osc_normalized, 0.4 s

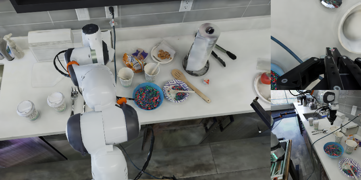R 617 103 175, 1 0 -100, 87 49 1, 9. Camera -56 -68 1268, 46 -1 -89, 0 -100 1

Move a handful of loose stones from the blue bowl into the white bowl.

[0.226, 0.222, -0.190, 0.003, 0.008, 0.158, 0.99]
